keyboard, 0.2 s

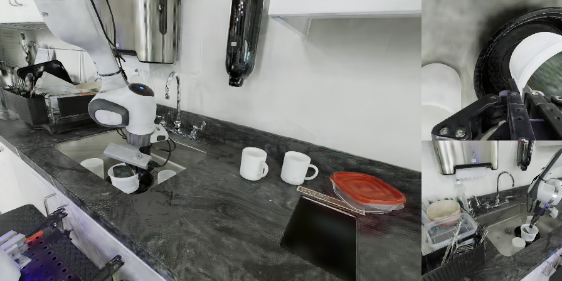R -232 426 671, -13 97 22, -97 -17 19, 5. Camera 360, 3 37 93, 100 -8 0

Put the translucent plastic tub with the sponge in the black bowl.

> f1 x4
